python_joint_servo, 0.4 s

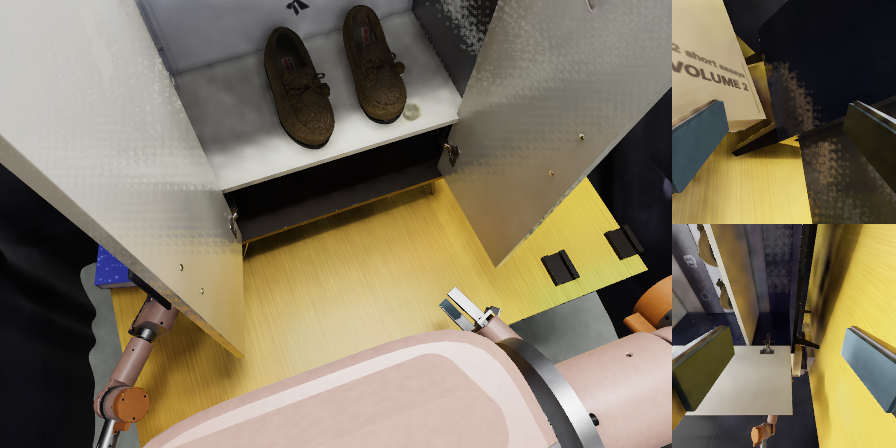R joints 62 -53 -124 -86 35 -48 77, 215 -308 161, 93 38 0, 0 0 -100, 76. L joints -68 -84 117 -109 -38 11 -12, 469 171 173, 80 -57 -18, -20 -55 81, 78. Camera 55 -8 1108, 38 -14 -91, -33 -94 0
right.servo_j([1.091, -0.920, -2.172, -1.504, 0.617, -0.845, 1.337])
right.gripper.move(0.076)
left.servo_j([-1.190, -1.462, 2.044, -1.911, -0.666, 0.191, -0.206])
left.gripper.move(0.078)

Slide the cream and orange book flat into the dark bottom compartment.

right.servo_j([1.091, -0.922, -2.171, -1.507, 0.615, -0.848, 1.334])
right.gripper.move(0.077)
left.servo_j([-1.161, -1.464, 2.067, -1.887, -0.731, 0.099, -0.201])
